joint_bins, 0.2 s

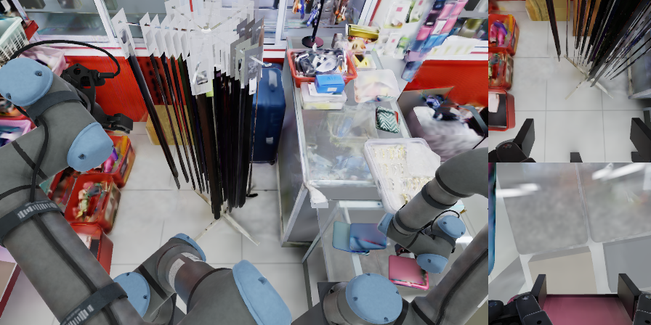R joints -129 -137 -134 1 91 -31, 230 -662 12, 1 0 -100, -17 -99 0, 67. L joints -45 -54 -111 -85 71 40, 371 365 614, 45 -2 -89, 0 -100 2, 87. Camera -134 36 1196, 57 -2 -82, -1 -100 2

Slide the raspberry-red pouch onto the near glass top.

122 127 118 139 127 118 197 128 128 128 128 128 128 253
